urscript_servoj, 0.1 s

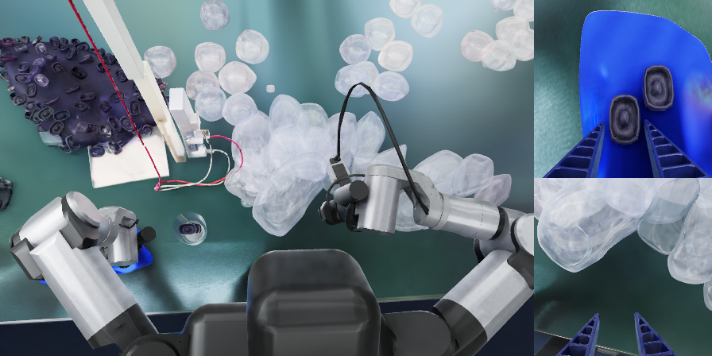R joints -63 -68 45 -133 -78 88 -27, 313 -153 211, 23 14 -96, 26 -96 -8, 38. L joints 84 159 27 -103 62 45 -87, 250 519 21, -4 61 -79, 100 7 0, 44. Camera 64 27 1197, 33 -1 -94, -4 -100 0
servoj([-1.1019, -1.1876, 0.7917, -2.3258, -1.3591, 1.5376, -0.4682]) # right
rq_move(161) # right
servoj([1.4703, 2.7678, 0.4672, -1.7929, 1.0807, 0.7775, -1.5158]) # left
rq_move(147) # left

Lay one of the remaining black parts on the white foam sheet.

servoj([1.4703, 2.7677, 0.4664, -1.7935, 1.0792, 0.7775, -1.5098]) # left
rq_move(158) # left
